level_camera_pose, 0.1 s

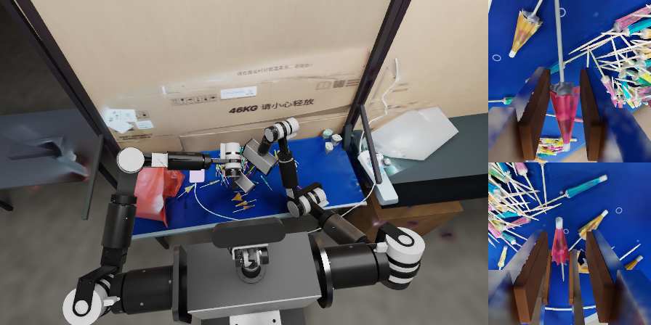R 9 1088 641, -22 97 6, 74 21 -65, 22. L -33 1132 619, 10 91 41, -70 -23 67, 17. Camera 1218, -2 85 53, 100 3 0
R502772410478597506574521435022 L492783405510591541430477567017

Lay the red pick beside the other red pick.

R500771410477597508570522432022 L492783405510591541430477567015
